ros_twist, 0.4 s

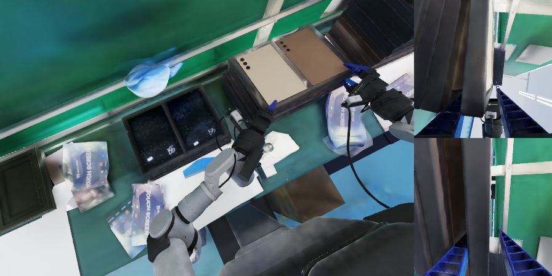R 416 -565 246, 95 19 -25, 25 3 97, 46. L 399 -246 246, 54 -81 -23, 22 -12 97, 47. Camera 267 81 866, 19 -9 -98, -42 -91 0

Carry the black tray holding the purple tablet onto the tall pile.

right_twist: {linear: {x: -0.047, y: -0.011, z: -0.012}, angular: {x: -0.07, y: 0.27, z: 0.01}}
right_gripper: {position: 0.050}
left_twist: {linear: {x: -0.026, y: 0.039, z: -0.012}, angular: {x: 0.27, y: 0.07, z: -0.04}}
left_gripper: {position: 0.050}
